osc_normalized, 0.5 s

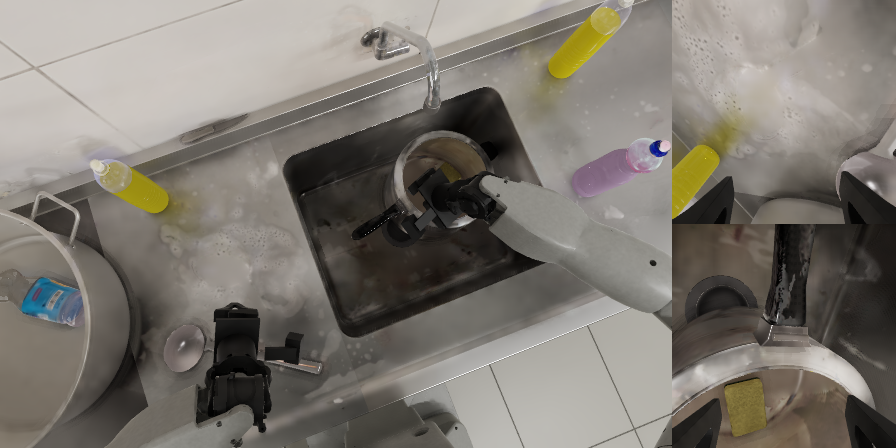R 526 -248 249, 24 26 -94, 89 33 32, 69. L 413 176 423, 46 8 -88, -82 42 -39, 58. Camera 400 1 1197, 15 -6 -99, -34 -94 0

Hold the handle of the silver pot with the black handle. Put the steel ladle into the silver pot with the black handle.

[-0.088, 0.215, -0.064, 0.155, -0.169, -0.052, -0.53, -0.263, -0.223, -0.108, -0.071, 0.232, -0.074, -0.33]
